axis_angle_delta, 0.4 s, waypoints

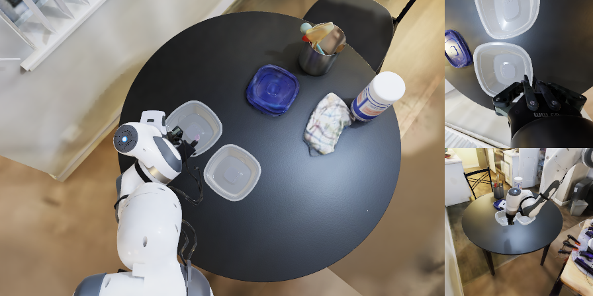R 640 212 116, 28 -13 -95, -83 47 -31, 14. Camera 390 -33 1206, 25 8 -96, 30 -95 0

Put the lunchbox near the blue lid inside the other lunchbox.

position: -8.8 -16.9 1.5; rotation: -0.11 0.19 0.97 8.8; gripper: 0.0
